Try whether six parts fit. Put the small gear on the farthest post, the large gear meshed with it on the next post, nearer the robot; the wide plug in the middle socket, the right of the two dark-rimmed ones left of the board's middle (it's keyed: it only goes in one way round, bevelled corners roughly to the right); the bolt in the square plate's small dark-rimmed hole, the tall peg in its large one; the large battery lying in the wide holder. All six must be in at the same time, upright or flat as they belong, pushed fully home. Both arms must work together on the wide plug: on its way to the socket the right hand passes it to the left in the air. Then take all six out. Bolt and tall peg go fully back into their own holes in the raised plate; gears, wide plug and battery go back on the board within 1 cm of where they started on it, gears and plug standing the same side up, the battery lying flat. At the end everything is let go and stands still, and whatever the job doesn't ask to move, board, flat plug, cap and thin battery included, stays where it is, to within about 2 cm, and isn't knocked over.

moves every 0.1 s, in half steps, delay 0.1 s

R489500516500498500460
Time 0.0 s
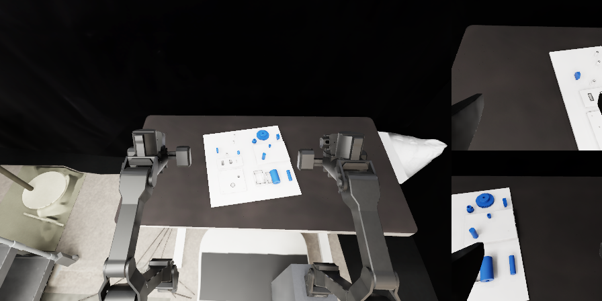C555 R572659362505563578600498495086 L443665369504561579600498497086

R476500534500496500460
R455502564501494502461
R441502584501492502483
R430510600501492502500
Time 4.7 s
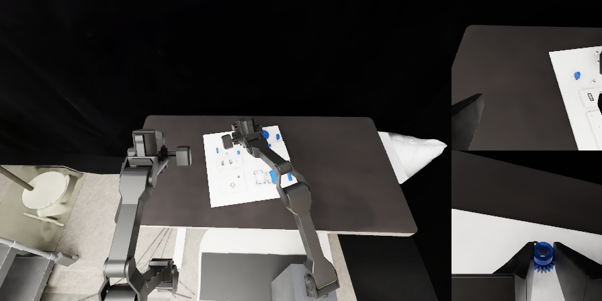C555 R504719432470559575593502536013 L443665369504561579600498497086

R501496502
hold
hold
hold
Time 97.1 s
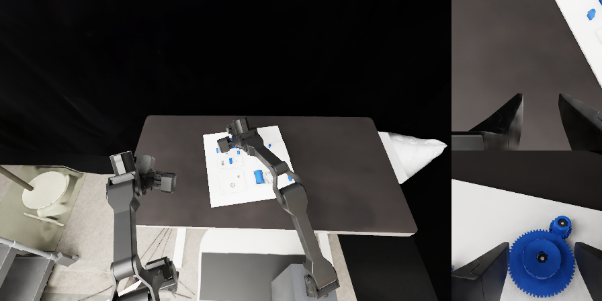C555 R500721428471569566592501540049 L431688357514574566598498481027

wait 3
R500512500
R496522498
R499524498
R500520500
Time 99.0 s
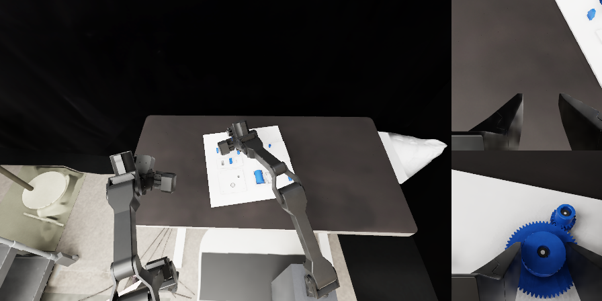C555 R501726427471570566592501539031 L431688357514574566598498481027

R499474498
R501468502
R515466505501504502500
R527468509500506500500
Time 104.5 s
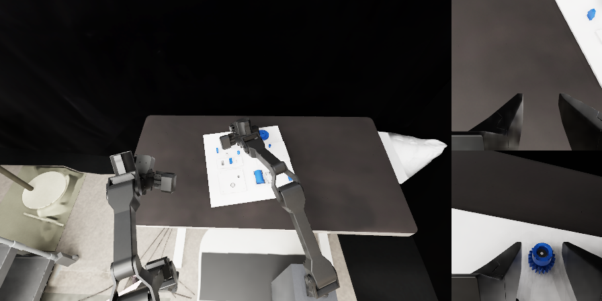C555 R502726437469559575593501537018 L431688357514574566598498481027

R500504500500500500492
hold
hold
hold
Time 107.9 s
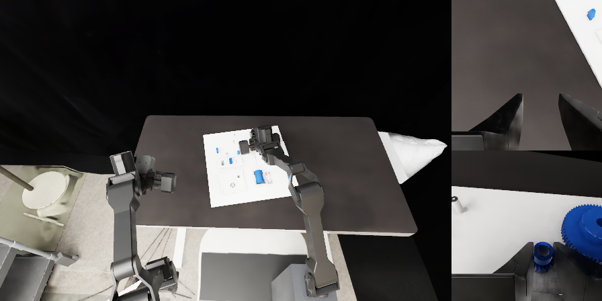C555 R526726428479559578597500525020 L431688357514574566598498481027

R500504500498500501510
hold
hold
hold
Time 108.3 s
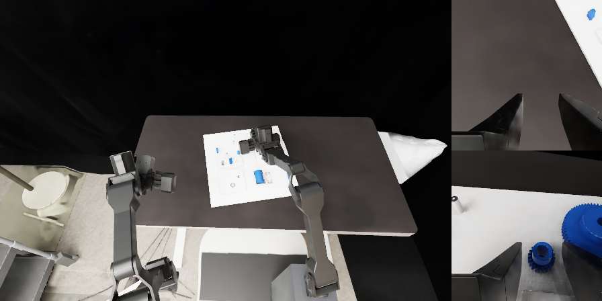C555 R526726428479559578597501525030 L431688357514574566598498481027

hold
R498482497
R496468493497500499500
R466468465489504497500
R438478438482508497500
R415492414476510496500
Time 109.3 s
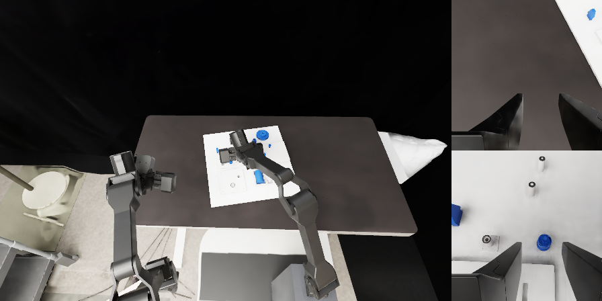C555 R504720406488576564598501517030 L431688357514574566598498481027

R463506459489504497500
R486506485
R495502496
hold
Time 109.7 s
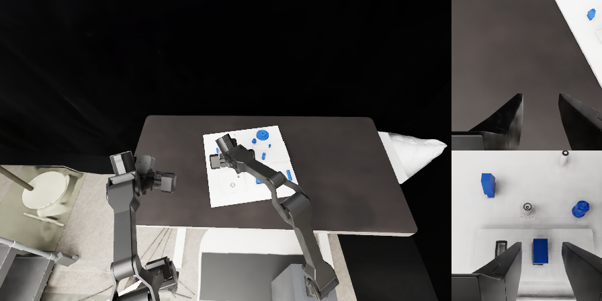C555 R497721399491580559599501514030 L431688357514574566598498481027

hold
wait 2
R497514499
R496528500
R497530499
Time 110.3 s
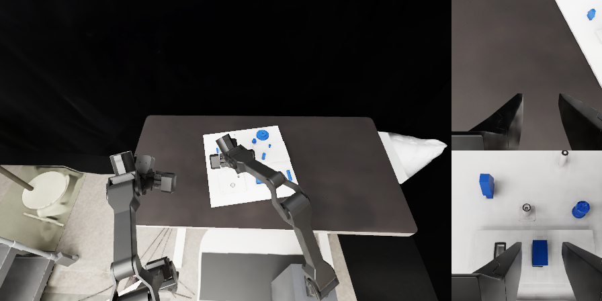C555 R497723399491580559599501514030 L431688357514574566598498481027

R499526498
R500514500500502500478
R500506500500502500478
R500500500500500500491
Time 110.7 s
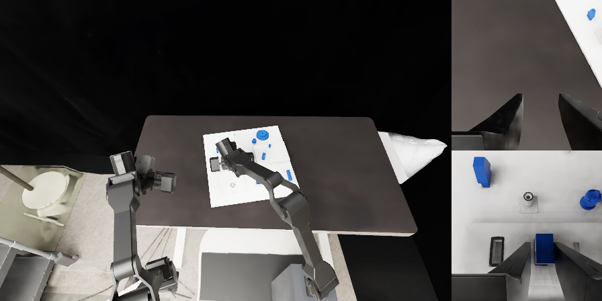C555 R497727399491580559599501514013 L431688357514574566598498481027

hold
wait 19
R500490500
R500480500
R510472505
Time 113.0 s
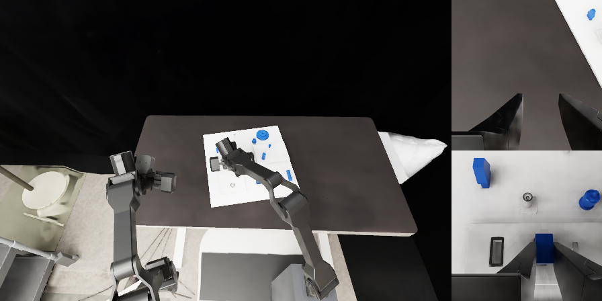C555 R497726399491580559599501514010 L431688357514574566598498481027

R522468512
R556478533
R585488549500498500500
R606496564
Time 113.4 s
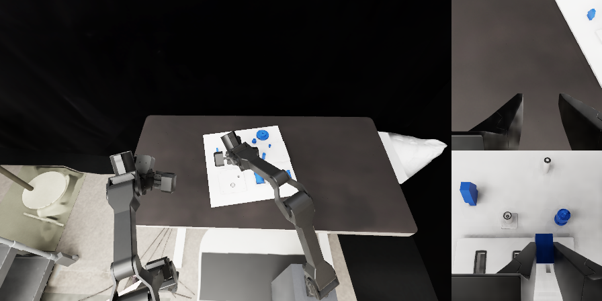C555 R507720405491580559599501514010 L431688357514574566598498481027

R608500564502496499500
R611498565
R610500563500496500500
R611498565
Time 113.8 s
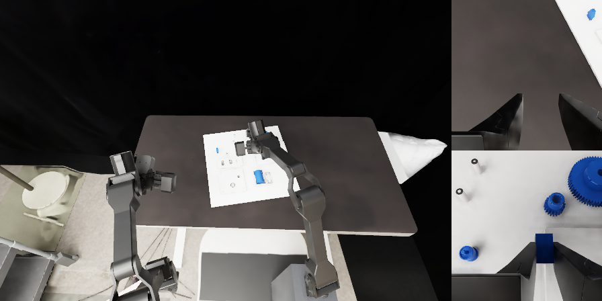C555 R529720418490580559599501516010 L431688357514574566598498481027

R610500566500496500500
R604502560
R597504557
R564516538500498500500
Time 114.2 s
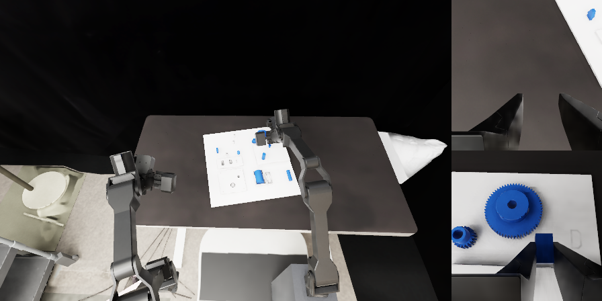C555 R548720429488580559598501518010 L431688357514574566598498481027

R535524523
R511520507
R502508503
R501500502
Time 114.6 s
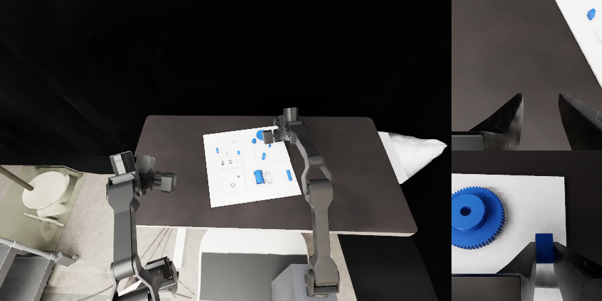C555 R555724433488580558598502518010 L431688357514574566598498481027

hold
hold
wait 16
R499506498
R500514500502500499500
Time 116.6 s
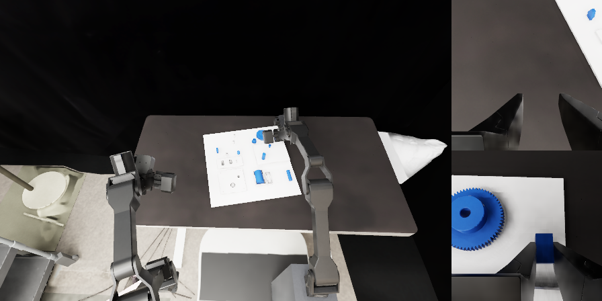C555 R555724433487580559598502518010 L431688357514574566598498481027

R498514501
R502512499
R502504499
R502504499
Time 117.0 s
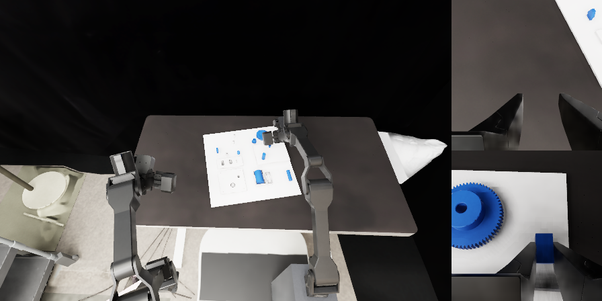C555 R555726433487580559598502519010 L431688357514574566598498481027

R500500500499500498518
R500500500499500498518
R500500500500500500511
hold
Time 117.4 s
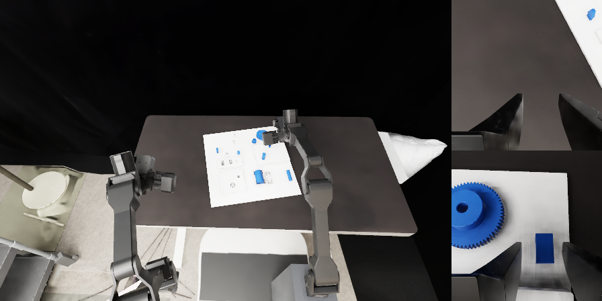C555 R554726433488580559598501519027 L431688357514574566598498481027

hold
hold
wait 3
R500484500
R500468500
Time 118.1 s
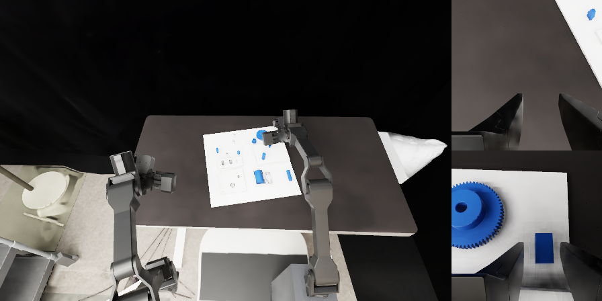C555 R554726433488580559598501519027 L431688357514574566598498481027

R493450485495484489500
R485440469488468477500
R473450441484452470500
R460464421483444468500
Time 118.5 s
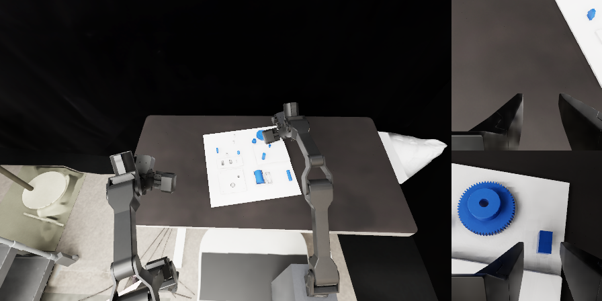C555 R553716429487584553594493533027 L431688357514574566598498481027

R457486412481442469540
R458496413480442472540
R461500423482448478536
R469502432487454482514
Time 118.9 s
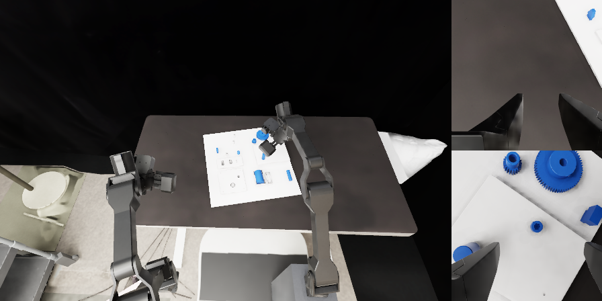C555 R543712411486593533567484573074 L431688357514574566598498481027

R467502424485450483500
R459504415482442483500
R456502410482436486500
R455508408481434488500
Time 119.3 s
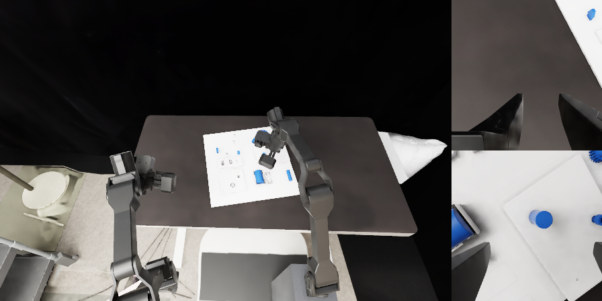C555 R534713395486598517532488594077 L431688357514574566598498481027

R458518413483436492500
R461528418482438494500
R474534448486454497500
R486534473490468499500
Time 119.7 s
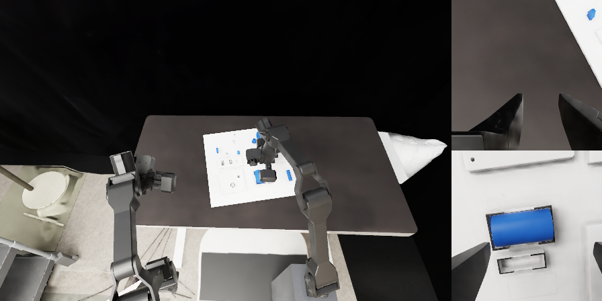C555 R527716381486599501495498600077 L431688357514574566598498481027

R496520490496486500500
R498508497
hold
hold
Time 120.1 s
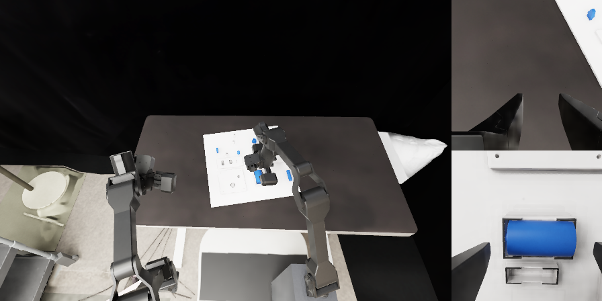C555 R526720379486599497485501599077 L431688357514574566598498481027

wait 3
R499512498500504500500
R501524497500508500500
R501524497500506500500
R500518500
R500510500500500500474
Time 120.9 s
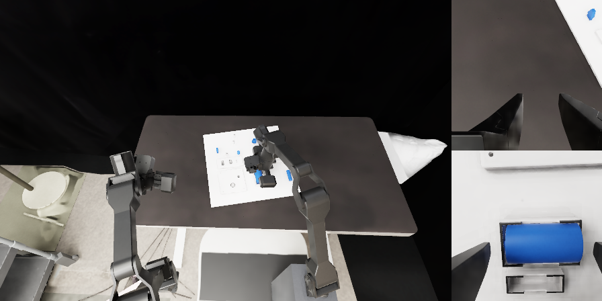C555 R526723379486599497489501599077 L431688357514574566598498481027

R500504500500500500474
R500502500500500500488
hold
hold
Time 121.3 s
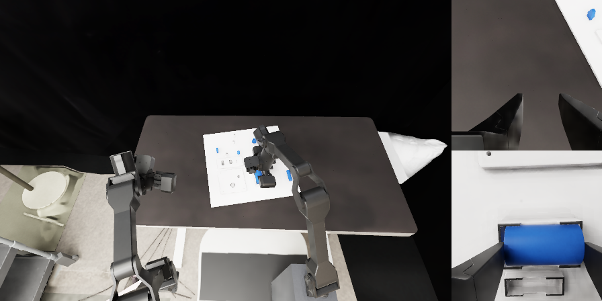C555 R526724379486599498489501599055 L431688357514574566598498481027

hold
R501502497500500500506
hold
hold
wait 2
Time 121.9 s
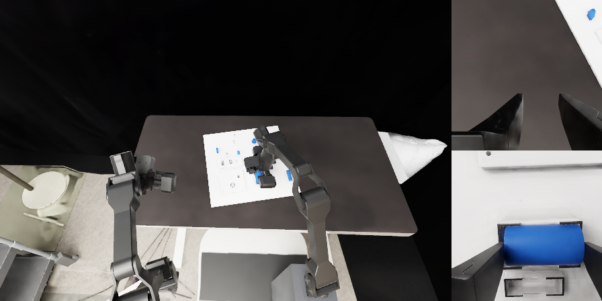C555 R526724379486599498489500599055 L431688357514574566598498481027

hold
R500490500
R500478500
R499470503
R499466503
R520466502
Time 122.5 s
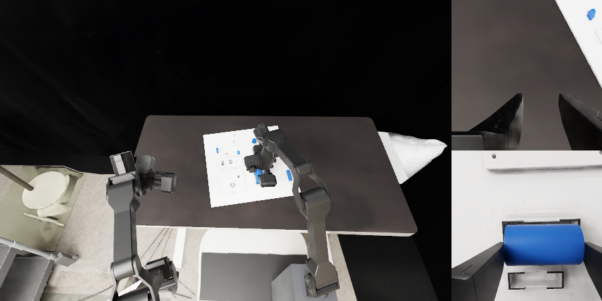C555 R526721378486599497489502599055 L431688357514574566598498481027

R542466502
R575486507500498500500
R596506506
R573528504
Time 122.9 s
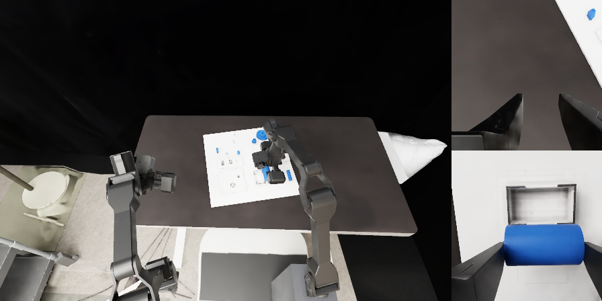C555 R536717379486599496489502599055 L431688357514574566598498481027

R537536503500498500500
R508520502
R503504501
R499496503
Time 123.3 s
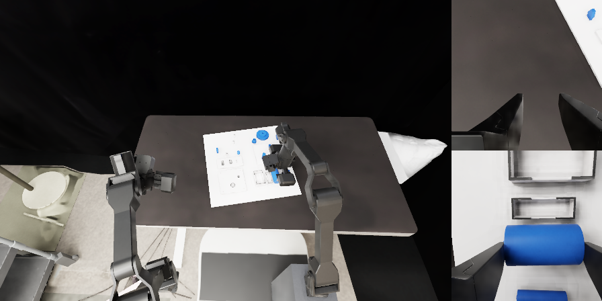C555 R544722379486599495487503599055 L431688357514574566598498481027

hold
R498496501
R499496503
R498496501
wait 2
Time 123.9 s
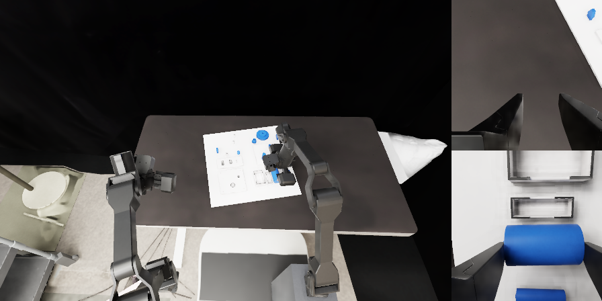C555 R544722379486599496487502599055 L431688357514574566598498481027

hold
R500506500502496499500
R500514500503494501500
R500514500
R500512500
R500506500
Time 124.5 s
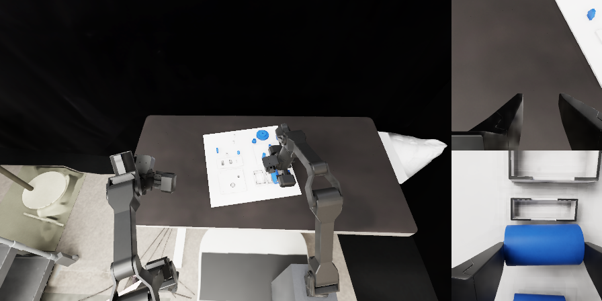C555 R544724379486599497484501599055 L431688357514574566598498481027

hold
R502500499499500498518
R500500500500500500518
R500500500500500500510
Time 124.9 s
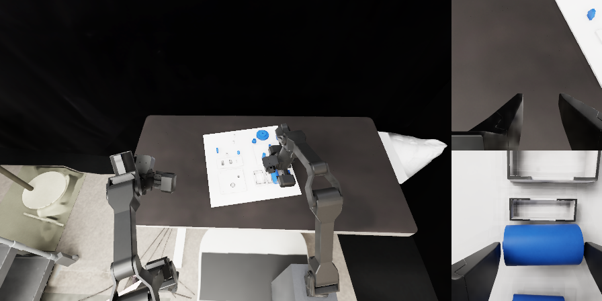C555 R544724379486599497484501599069 L431688357514574566598498481027

hold
hold
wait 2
R502482499501506502500
R500464500503510501500
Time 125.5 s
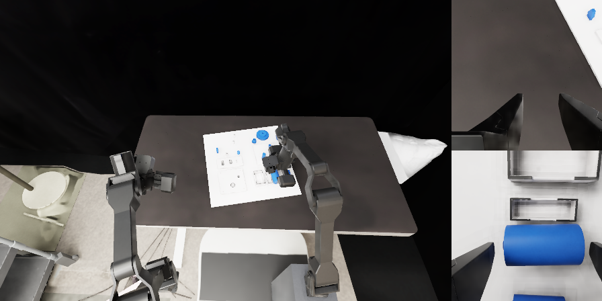C555 R544723379485599497485501599071 L431688357514574566598498481027

R503444501512532504500
R502434499520554509500
R506430494523564514500
R507432489521562518500
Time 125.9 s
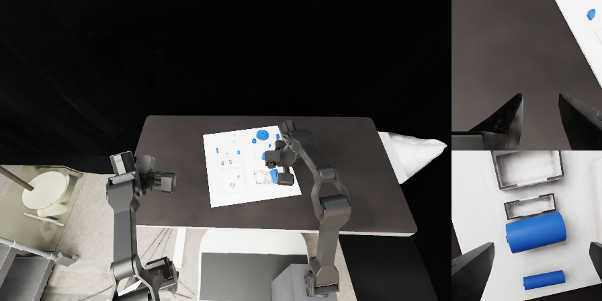C555 R545711379483598514518490598071 L431688357514574566598498481027

R514434482521562522500
R518436477522562524500
R524444466520560528500
R527450460519558531500
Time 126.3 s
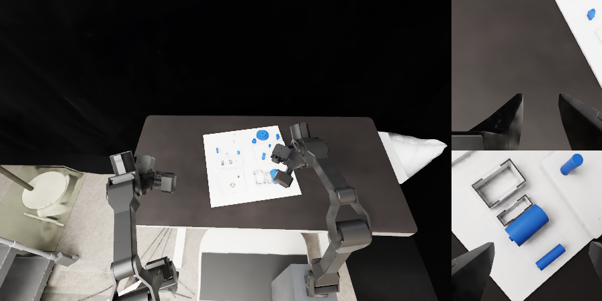C555 R549698374479591537559482579071 L431688357514574566598498481027

R533464451519556535500
R537472449521556537500
R533484451518548536500
R529488456516542533500
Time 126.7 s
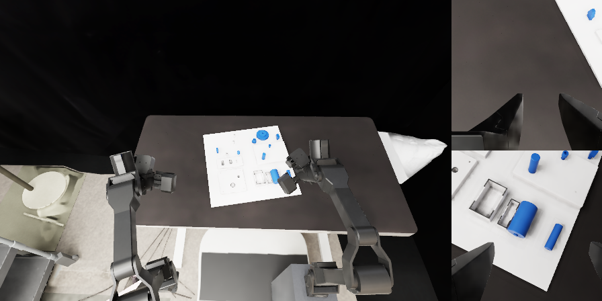C555 R555692364477580555585489552071 L431688357514574566598498481027

R520500468510528524500
R513506483507518519500
R507506493504508510500
hold
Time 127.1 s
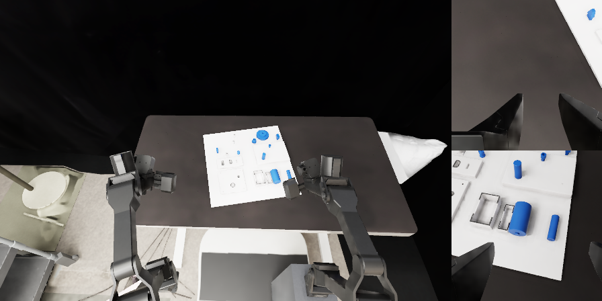C555 R559693359476572564594501535071 L431688357514574566598498481027

hold
hold
hold
hold
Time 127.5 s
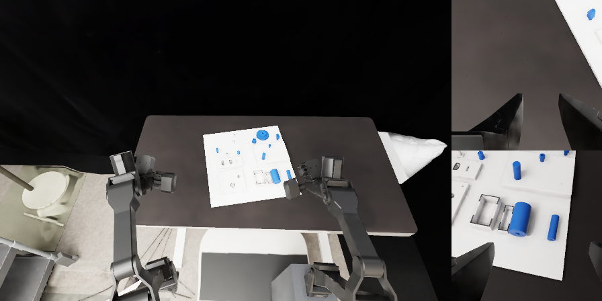C555 R559693359475572565594501534071 L431688357514574566598498481027

hold
hold
hold
hold
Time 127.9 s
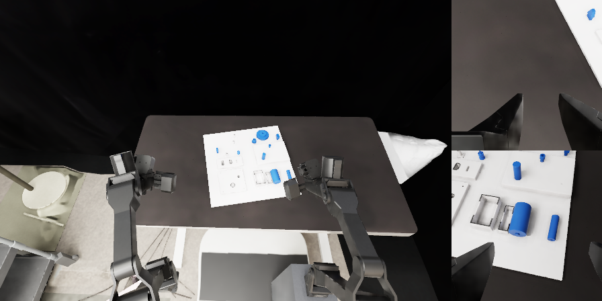C555 R559692359475572565594501534071 L431688357514574566598498481027

hold
hold
hold
hold
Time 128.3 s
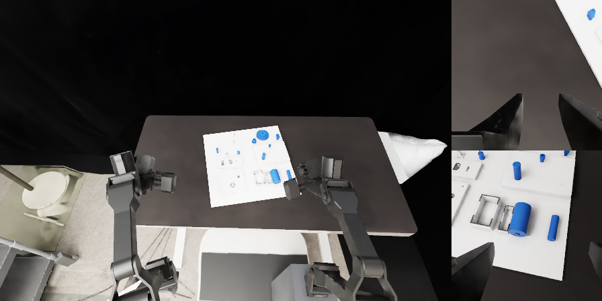C555 R559692359475572565594501534071 L431688357514574566598498481027

done
